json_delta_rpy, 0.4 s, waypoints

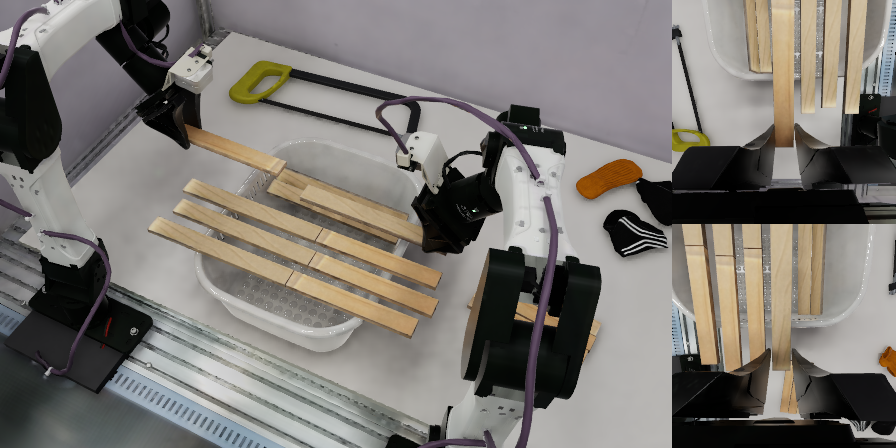R 271 -153 175, 1 66 -75, 100 0 2, 28. L 273 260 202, 1 -67 -74, -100 0 -2, 28. Camera -300 -279 904, 56 28 -78, 44 -90 0

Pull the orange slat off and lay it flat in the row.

{"right": {"position": {"x": 8.8, "y": 65.9, "z": -5.3}, "rotation": {"roll": 0.2, "pitch": 0.7, "yaw": 0.2}, "grip": 0.16}, "left": {"position": {"x": -0.5, "y": -5.0, "z": 2.2}, "grip": 0.17}}
